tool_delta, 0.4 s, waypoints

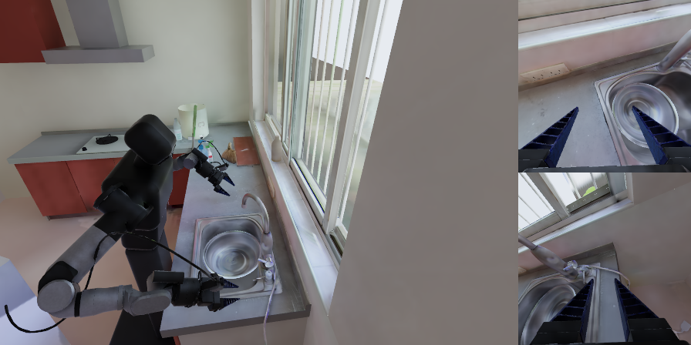R -83 875 596, 87 39 29, 15 35 -93, 41. L -164 851 1244, 78 60 -14, -18 1 -98, 103. Camera 1048, 0 51 86, 100 0 0

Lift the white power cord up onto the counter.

R476540540489479566485
